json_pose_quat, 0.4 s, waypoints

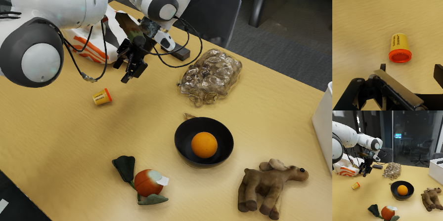R 588 112 99, -59 28 -76, 39 92 3, 73. Camera 138 -466 735, 51 42 -75, 65 -76 1
{"arm": {"position": [0.588, 0.112, 0.099], "rotation": [0.337, -0.179, -0.921, -0.084], "gripper": 0.073}}

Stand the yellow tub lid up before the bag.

{"arm": {"position": [0.511, 0.141, 0.019], "rotation": [0.350, -0.197, -0.912, -0.077]}}
